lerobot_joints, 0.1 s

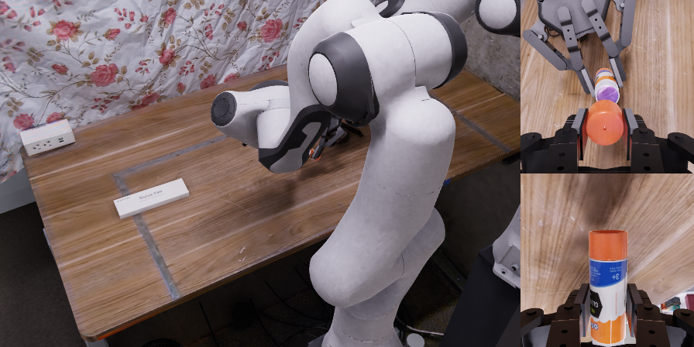R joints 6 26 10 -119 52 126 0, 496 36 97, -24 65 -72, -93 -37 -2, 25. L joints 6 -4 -9 -148 -73 137 102, 466 123 170, 23 -65 -72, -97 -9 -23, 25. Camera -398 695 1032, 64 -36 -68, -49 -87 -1
{"right_j1.pos": 6.1, "right_j2.pos": 26.0, "right_j3.pos": 10.5, "right_j4.pos": -118.7, "right_j5.pos": 51.8, "right_j6.pos": 126.2, "right_j7.pos": 0.4, "right_grip.pos": 30, "left_j1.pos": 5.8, "left_j2.pos": -3.7, "left_j3.pos": -9.1, "left_j4.pos": -147.8, "left_j5.pos": -73.3, "left_j6.pos": 137.4, "left_j7.pos": 101.7, "left_grip.pos": 29}

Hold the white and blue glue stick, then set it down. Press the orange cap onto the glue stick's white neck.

{"right_j1.pos": 5.9, "right_j2.pos": 26.0, "right_j3.pos": 10.6, "right_j4.pos": -118.8, "right_j5.pos": 53.0, "right_j6.pos": 125.7, "right_j7.pos": 1.4, "right_grip.pos": 0, "left_j1.pos": 5.5, "left_j2.pos": -4.0, "left_j3.pos": -9.2, "left_j4.pos": -148.0, "left_j5.pos": -74.2, "left_j6.pos": 137.4, "left_j7.pos": 102.2, "left_grip.pos": 0}
